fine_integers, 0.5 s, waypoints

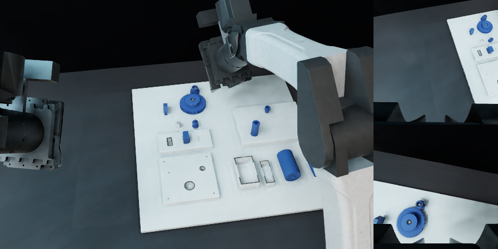R 520 -168 76, 61 13 -78, 19 -98 -2, 38. L 297 169 178, 59 -16 -79, -26 -97 0, 30. Camera -112 -3 708, 64 -9 -76, -15 -99 -2
52045,-16840,7614,-28794,-2718,-10028,3831,29737,16893,17835,28675,-3816,9825,2985

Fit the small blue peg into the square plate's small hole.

47359,-25069,8312,-30335,17,-7613,3818,29729,16895,17812,28688,-3844,9800,2956
